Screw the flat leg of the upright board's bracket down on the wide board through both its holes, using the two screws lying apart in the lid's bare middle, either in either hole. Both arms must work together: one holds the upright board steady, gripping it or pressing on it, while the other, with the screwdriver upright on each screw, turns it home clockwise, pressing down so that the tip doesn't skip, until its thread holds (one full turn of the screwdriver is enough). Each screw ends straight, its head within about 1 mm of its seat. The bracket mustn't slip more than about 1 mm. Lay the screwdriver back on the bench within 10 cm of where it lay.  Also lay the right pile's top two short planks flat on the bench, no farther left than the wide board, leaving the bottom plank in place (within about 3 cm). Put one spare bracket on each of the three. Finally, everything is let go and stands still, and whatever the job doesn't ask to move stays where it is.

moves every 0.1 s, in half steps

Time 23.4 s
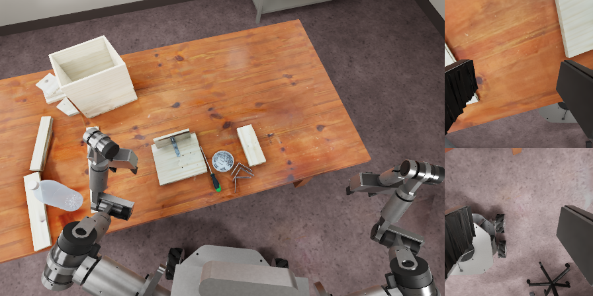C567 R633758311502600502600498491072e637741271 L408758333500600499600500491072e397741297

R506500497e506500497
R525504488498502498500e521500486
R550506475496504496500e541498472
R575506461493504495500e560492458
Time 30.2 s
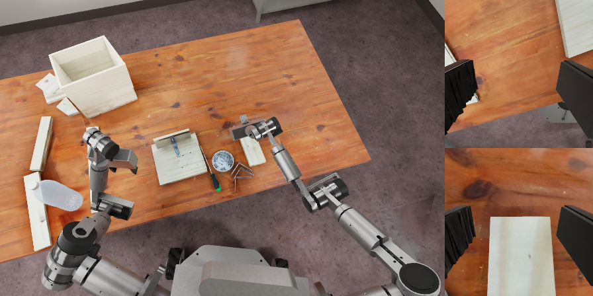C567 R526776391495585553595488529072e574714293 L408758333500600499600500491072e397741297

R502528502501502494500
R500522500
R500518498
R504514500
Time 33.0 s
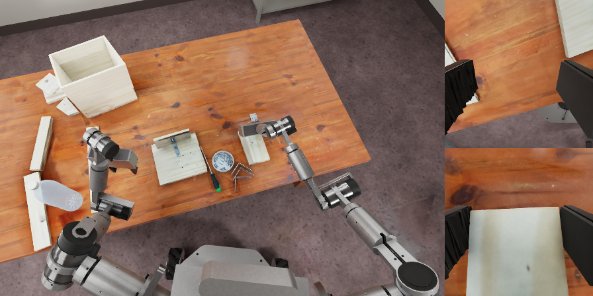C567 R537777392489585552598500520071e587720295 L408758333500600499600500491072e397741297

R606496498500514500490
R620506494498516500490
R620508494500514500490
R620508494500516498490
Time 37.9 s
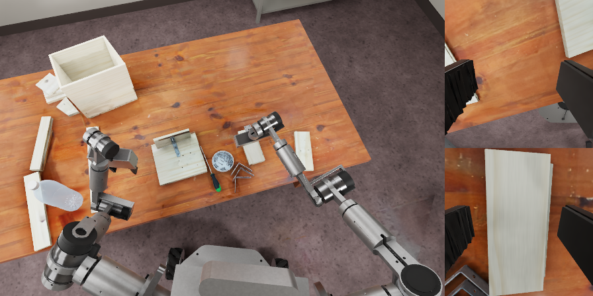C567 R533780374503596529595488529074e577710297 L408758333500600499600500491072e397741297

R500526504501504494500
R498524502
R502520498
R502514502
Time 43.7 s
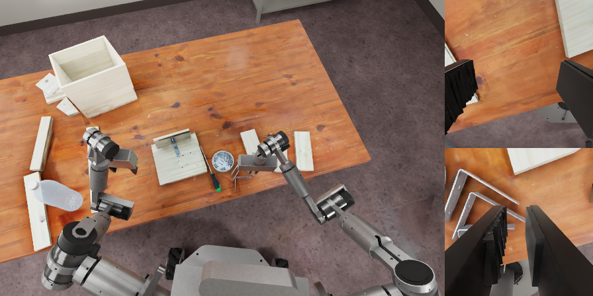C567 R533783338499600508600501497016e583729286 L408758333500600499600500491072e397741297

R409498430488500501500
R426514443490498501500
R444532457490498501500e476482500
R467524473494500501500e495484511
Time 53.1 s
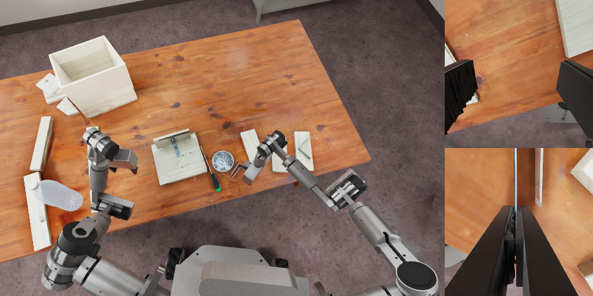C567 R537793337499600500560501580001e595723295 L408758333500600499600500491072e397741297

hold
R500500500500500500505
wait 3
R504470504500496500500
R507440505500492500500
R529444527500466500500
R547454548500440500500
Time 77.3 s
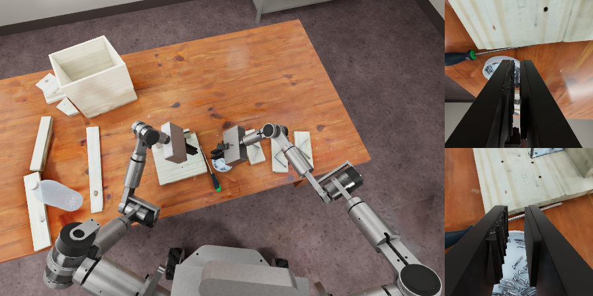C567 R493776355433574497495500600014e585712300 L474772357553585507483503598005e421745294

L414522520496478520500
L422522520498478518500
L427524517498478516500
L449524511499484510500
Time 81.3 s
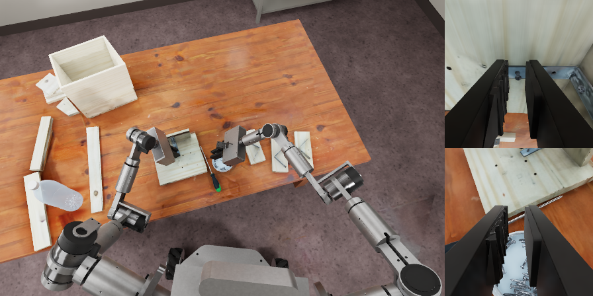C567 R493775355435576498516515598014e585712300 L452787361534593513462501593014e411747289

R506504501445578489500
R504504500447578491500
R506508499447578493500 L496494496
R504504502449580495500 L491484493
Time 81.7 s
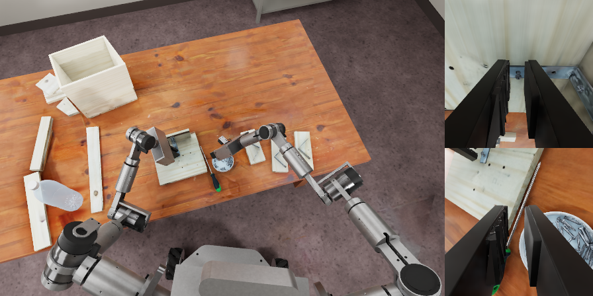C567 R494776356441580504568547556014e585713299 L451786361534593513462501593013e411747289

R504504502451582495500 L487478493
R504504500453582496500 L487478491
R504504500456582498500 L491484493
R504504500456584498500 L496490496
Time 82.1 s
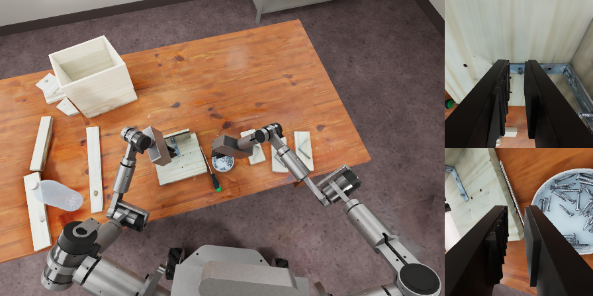C567 R495777356448585510583553484014e584715298 L449783359534593513462501593013e410747289

R502504500456586500500 L498496498
R502504500460586502500
R504504500462588504500e482516482
R504504500462588506500
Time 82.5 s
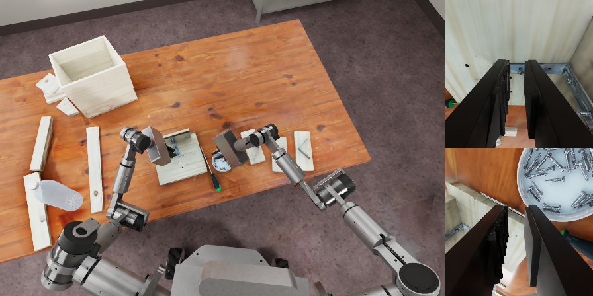C567 R496777356454588515554541427014e581717295 L449782359534593513462501593013e410747289

R502504500465588507500
R502504500467588507500
R504504500469590509500
R502504500471590511500
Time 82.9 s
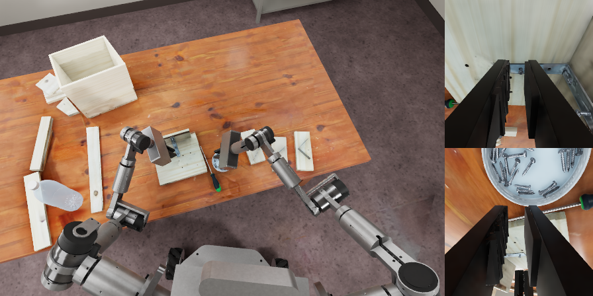C567 R497778357462590521488518402014e576718291 L449782359534593513462501593013e410747289

R502508498475582510500
R502510500479572510500
R500516498489540507500
R500524498496510502500
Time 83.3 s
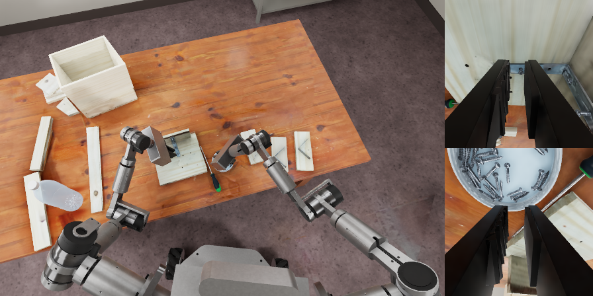C567 R497781356467591525441500419014e572720288 L449782359534593513462501593013e410747290

R502520500
R500510500500502500500
R500504500
hold
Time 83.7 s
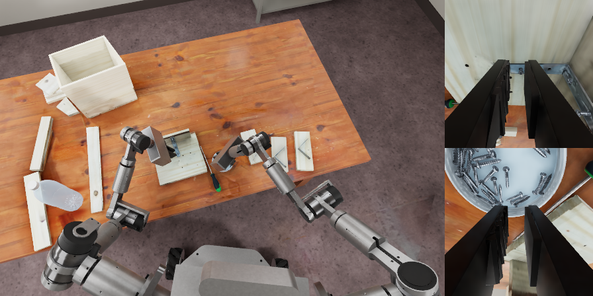C567 R497783356467591525440500420014e572721287 L449782359534593513462501593013e410747290

Re491500495
Re491500495
hold
hold
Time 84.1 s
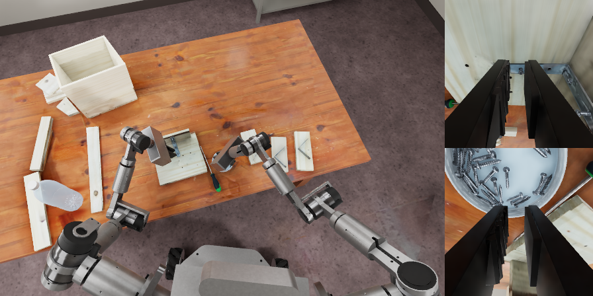C567 R497784356467591525440500420014e571721286 L449782359534593513462501593013e410747290

hold
hold
R502512498500500500495
R504522498500502500495
R504522500
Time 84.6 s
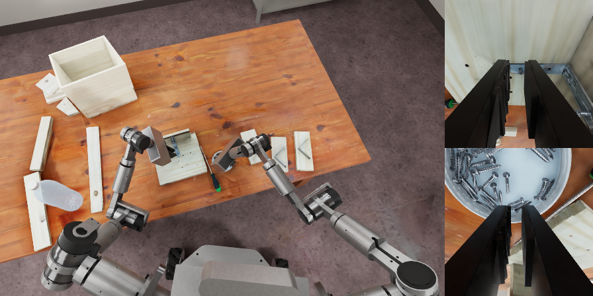C567 R498786356467591525439500421009e572722286 L449782359534593513462501593013e410747290

R504520500
R504514502
R502510502
R502506502
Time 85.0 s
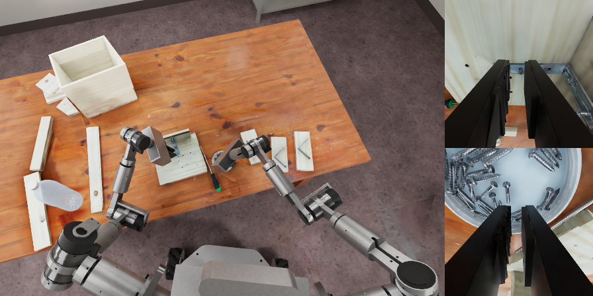C567 R498789356467591525439500421009e572722285 L449782359534593513462501593013e410747290

R502506502
R500504502e491500495
Re489500495
hold
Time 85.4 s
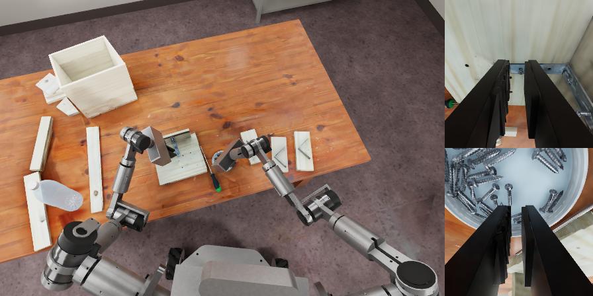C567 R498790357468591525439500421009e571722285 L449782359534593513462501593013e410747290

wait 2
R502502500
R502504502
R500506504
R500506504
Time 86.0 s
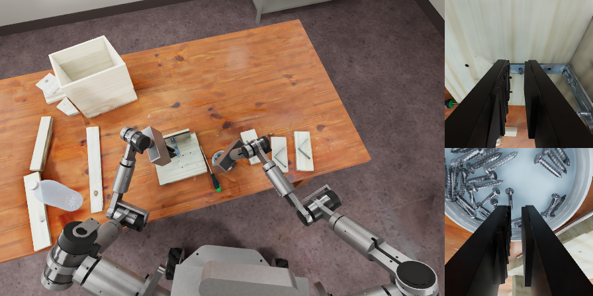C567 R499791357468591525439500421009e571722285 L449782359534593513462501593013e410747290

hold
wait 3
R500498502
R498498502
R498500502
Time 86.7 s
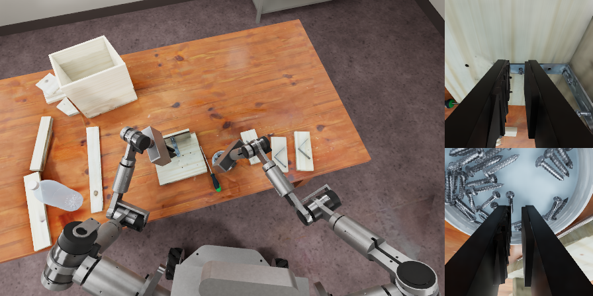C567 R499792357468591524439499421009e571722285 L449782359534593513462501593013e410747290

R500500504
hold
hold
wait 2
R500500502
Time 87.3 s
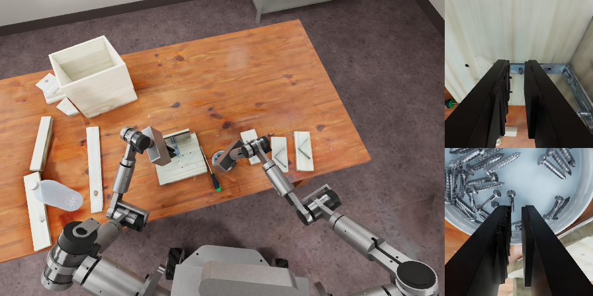C567 R499792357468591524439499421009e571722285 L449782359534593513462501593013e410747290

R498502502
R498504500
R500506500
hold
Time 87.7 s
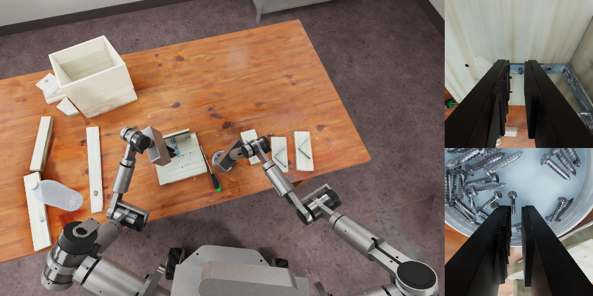C567 R499793357468591524439499421009e570721285 L449782359534593513462501593013e410747290

hold
hold
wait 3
R500500500500500500495
R500500500500500500495
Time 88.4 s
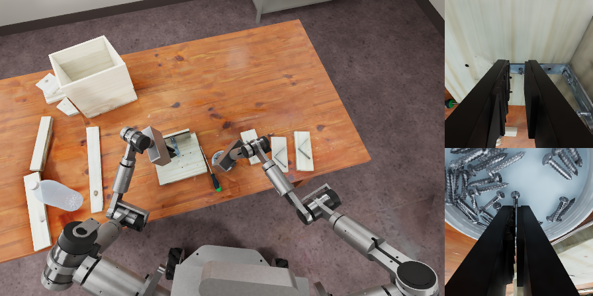C567 R499793358468591524439499421002e570721285 L449782359534593513462501593013e410747290

hold
hold
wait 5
R500490500502492500500
R500482500502486498500
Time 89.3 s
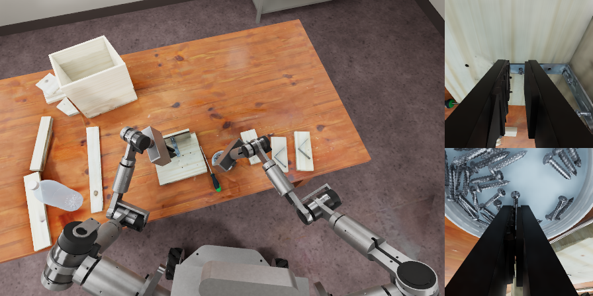C567 R499792357467591524441500419001e571721285 L449782359534593513462501593013e410747290

R500484502511460493500
R500484502519434490500
R502486500521430492500
R500484502523430492500
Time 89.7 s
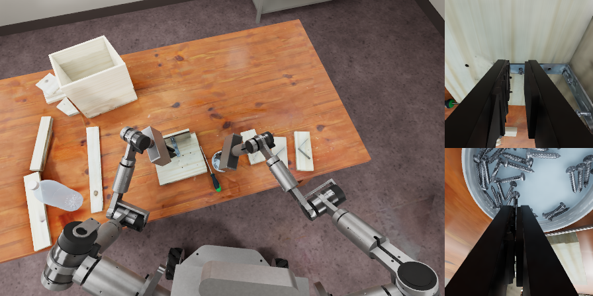C567 R498788358462590521480514403001e574720289 L449782359534593513462501593013e410747290

R502488502525430492500
R502488502525428494500e528490523
R500486500525430494500e526488524
R500484500528430495500
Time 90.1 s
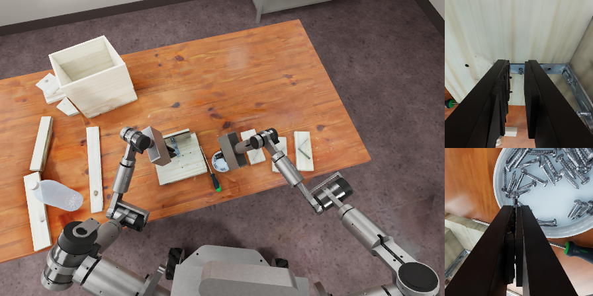C567 R498785357456589515542535416001e580718293 L449782359534593513462501593013e410747290

R500486502530428497500
R500488500532426497500
R496488498536424497500
R494488499538424498500
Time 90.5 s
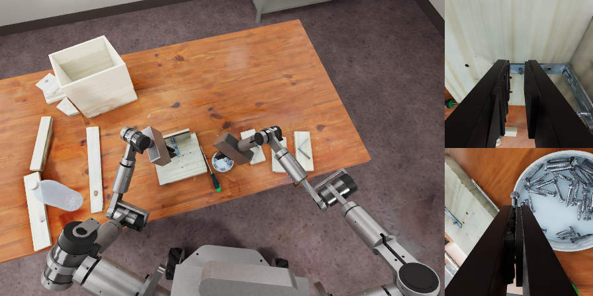C567 R497782357450586510579550466001e583717296 L449782359534593513462501593013e411747290

R491488495538422500500 L540474494501510490508
R489490495540420502500 L577450486502522482508
R487488495545420504500 L589442485506526477500
R489488493547420504500 L589442483506526477500
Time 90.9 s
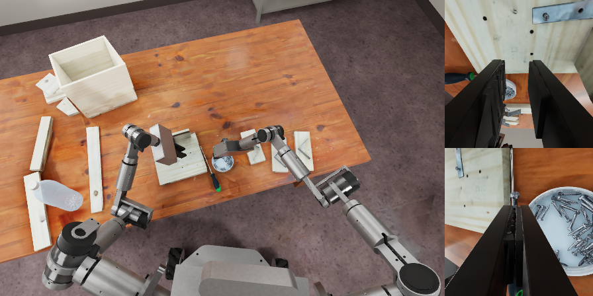C567 R495780356444583505580553528001e584715297 L461774357546588510475503597020e414746292

R489490495547422504500 L583450484504524480500
R487490495549420505500 L579454488506520479500
R487488493551422509500 L563470490506516483500
R489488495553424511500 L549486491503512488500e500498502
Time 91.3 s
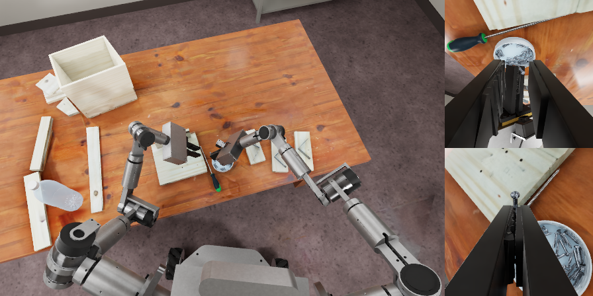C567 R492777354437578499533528590001e583713299 L479764353561579504492501600020e420745294

R487490493553426511500 L532504495501506492500e490500499
R487488493555426511500 L518518496
R494496497529460505500 L510522499
R498498500504496502500 L508522499
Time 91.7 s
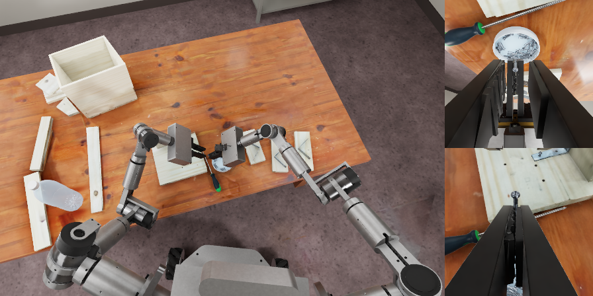C567 R490776353433574496494500600001e582711299 L483767354563578504493501600020e419745293

L506518499
L504510500e482500502
L500504500e480498504
L498502498
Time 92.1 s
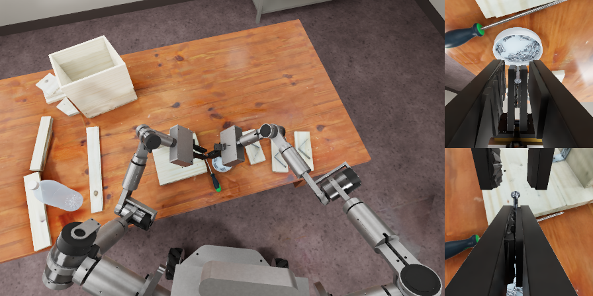C567 R490774354433574497494500600001e583712299 L485769353563578503494501600020e417746292

hold
hold
L502504500500502500495
L506508501500502500495
L506508501500500500495
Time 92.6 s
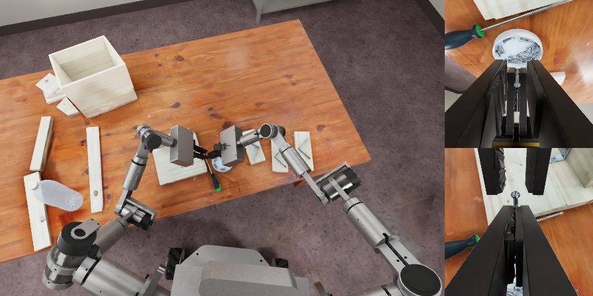C567 R490774354433574497494500600001e583712299 L485770353563578503494501600016e417745292

L502508500
L500504500e488500501
Le488500501
hold
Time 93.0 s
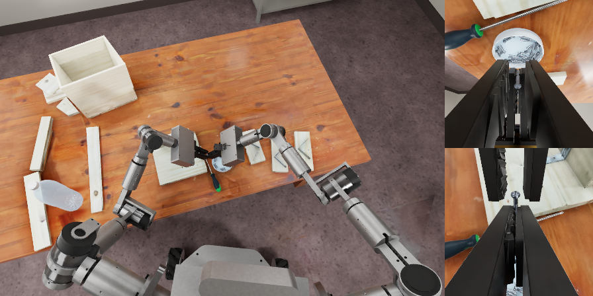C567 R490774354433574497494500600001e583712299 L486771353563578503495501600014e416745292

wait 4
L500502500
L500504500
L500502500500500500495
L500500500500500500495
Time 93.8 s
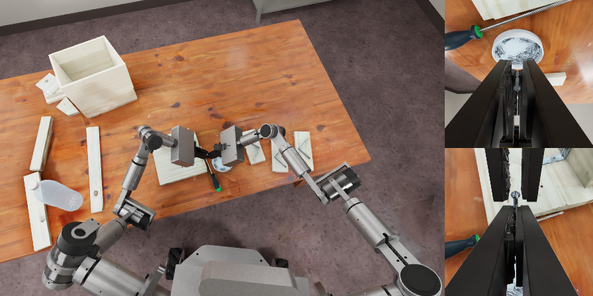C567 R490774354433574497494500600001e583712299 L485771353563578503494501600010e416746292

L502500500500500500495
L500500500500500500495
hold
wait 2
L500500500500500500508
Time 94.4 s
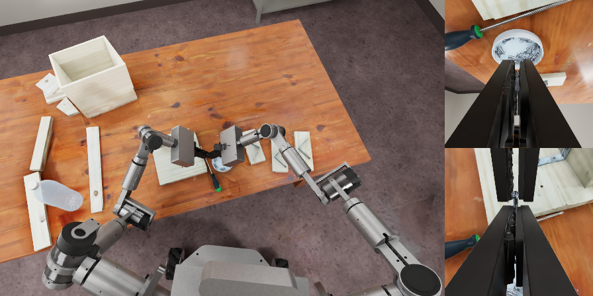C567 R490774354433574496494500600001e583712299 L485771353563578503494501600005e416746292

hold
hold
hold
R500500500500500500513
